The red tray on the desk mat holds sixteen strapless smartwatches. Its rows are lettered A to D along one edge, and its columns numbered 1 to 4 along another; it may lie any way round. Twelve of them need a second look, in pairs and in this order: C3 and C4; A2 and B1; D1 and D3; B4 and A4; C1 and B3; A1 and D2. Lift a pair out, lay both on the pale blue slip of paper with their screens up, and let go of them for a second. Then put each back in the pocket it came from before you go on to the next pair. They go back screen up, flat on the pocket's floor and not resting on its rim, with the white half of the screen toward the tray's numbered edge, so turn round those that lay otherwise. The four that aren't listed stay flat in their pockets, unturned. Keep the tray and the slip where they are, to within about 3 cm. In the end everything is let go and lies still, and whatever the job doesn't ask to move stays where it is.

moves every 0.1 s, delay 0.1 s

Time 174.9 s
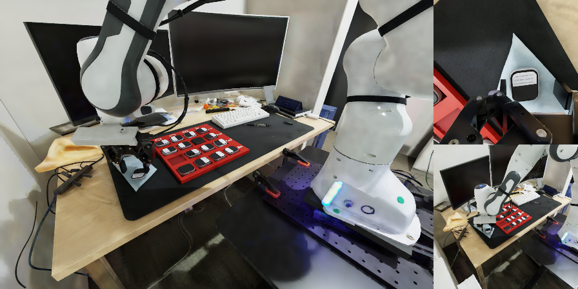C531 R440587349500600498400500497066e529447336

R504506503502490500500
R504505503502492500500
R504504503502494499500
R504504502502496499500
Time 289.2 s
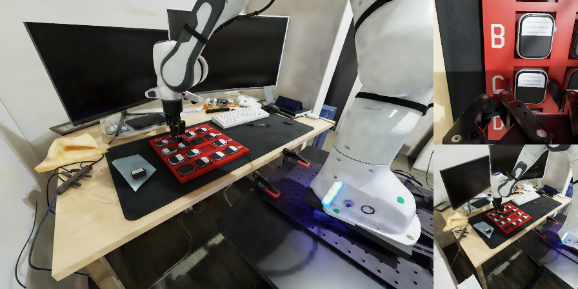C531 R459587405500600500561501421056e544447371

R494473470499517499510
R494475458499523498510
R495480450498526498507
R498483448498528497500
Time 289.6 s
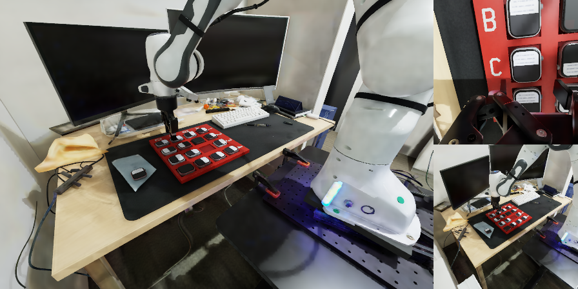C531 R454582399498600501549502413066e543445367

R500487450498528497500
R501489453499529497500
R501491454499529497500
R501493454499530497500
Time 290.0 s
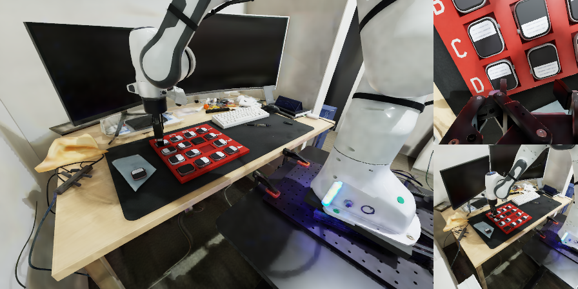C531 R449580384497600501524501403066e541443361

R500494454499530497500
R500495454499530497500
R500497454499530497500
R499498455499529497500
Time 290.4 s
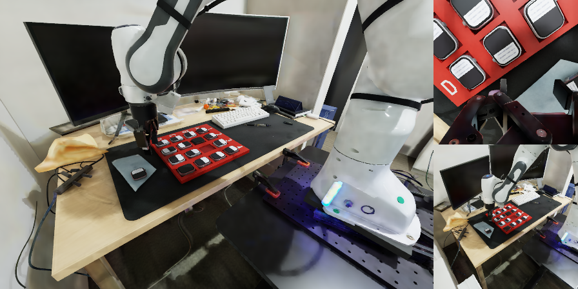C531 R445580372498600501500501400066e539443356

R498501456499529497500
R497504459499528497500
R499504470499522497500
R498507476498522497500
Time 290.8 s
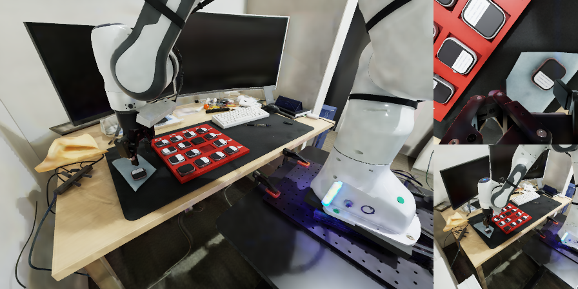C531 R442581357498600501471501404066e536443349

R498510481498522497500
R498510486498519498500
R498513488499521498500
R498513490499522498500
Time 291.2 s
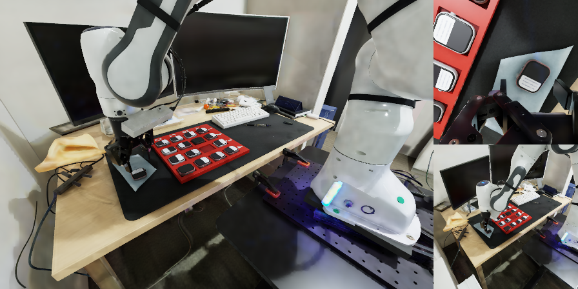C531 R441582352499600501456501410066e534444347

R498512492498519498500
R498512494498520499500
R498511497498522499500
R499510498498520499500
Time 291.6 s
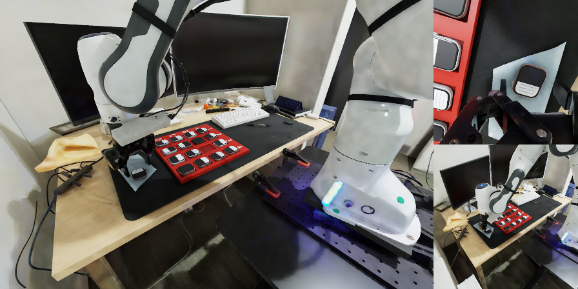C531 R441585350500600501438501421066e532445345

R499509497498518499500
R499509496499518499500
R499508496499515499500
R499507496499512499500
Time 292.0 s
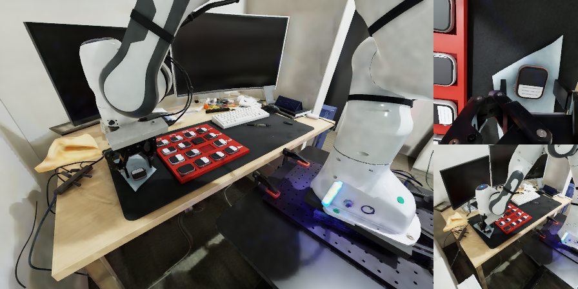C531 R441588351500600501426501433066e530446344

R499506496498508500500
R499505497498506500500
R500504497498504499500
R501504497498503499500
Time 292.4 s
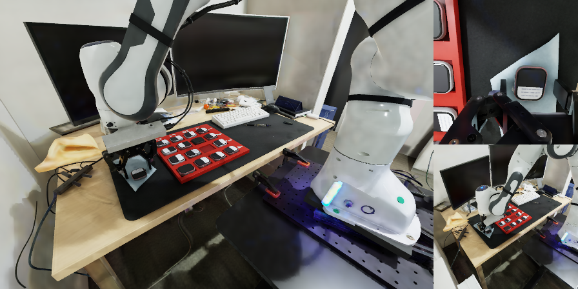C531 R441589350500600501422501437066e530447343

R501503497498503499500
R501503497498503499500
R500503497
R500502498
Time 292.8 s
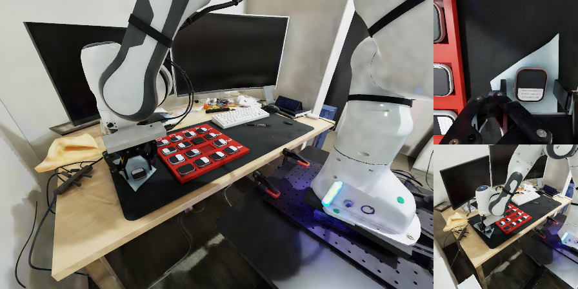C531 R441589350500600500421500439066e529447344

hold
hold
hold
hold
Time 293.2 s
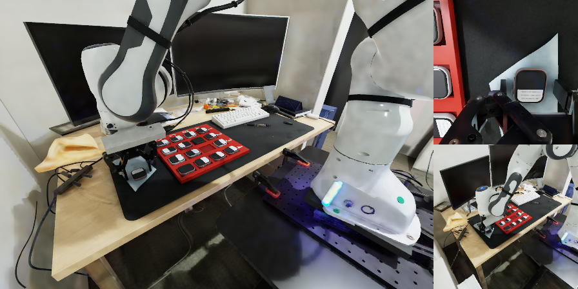C531 R441590350500600500420500439066e529448344

hold
hold
hold
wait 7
R500499500500500500462
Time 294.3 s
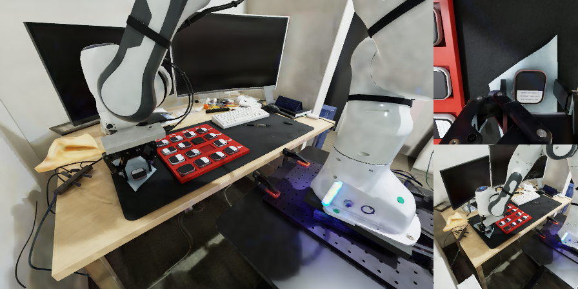C531 R441590349500600500421500439066e529448344

R500499500500500500462
R500499500500500500465
R501499501500500500476
R501500501500500500486
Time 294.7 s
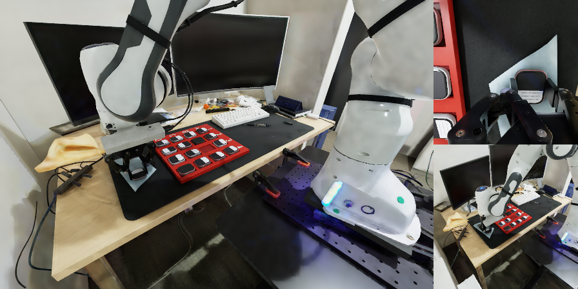C531 R441590349500600500421500439041e529448344

R501500501500500500487
R501500501500500500487
R501500500500500500487
R501500500
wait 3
R501494500
R501489500
R505480504500504500490
R510471508501508500490
R520470515500515500490
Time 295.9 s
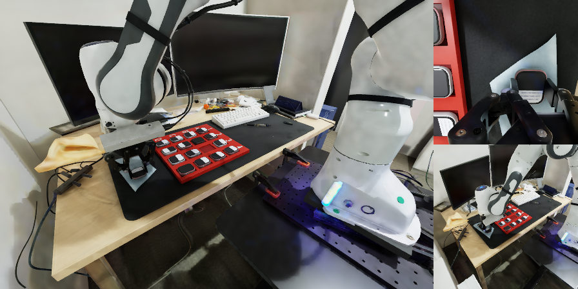C531 R441588350501600500419500441040e530447344

R530471520500520500490
R538477526501523500490
R542482528501524500490
R544486528501524500490
